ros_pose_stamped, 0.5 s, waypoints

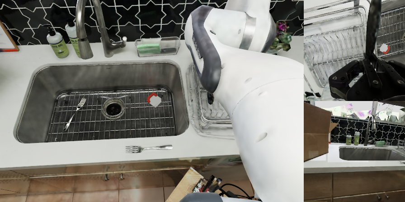R 270 -482 184, 2 0 -100, 88 47 1, 14. Camera 154 -13 741, 33 -40 -86, -76 -65 1
pose: {position: {x: 0.2698, y: -0.4820, z: 0.1842}, orientation: {x: 0.512, y: 0.859, z: 0.003, w: 0.008}}
gripper: {position: 0.0143}

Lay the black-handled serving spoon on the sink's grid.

pose: {position: {x: 0.3776, y: -0.4123, z: 0.1789}, orientation: {x: 0.374, y: 0.927, z: -0.007, w: 0.039}}
gripper: {position: 0.0000}
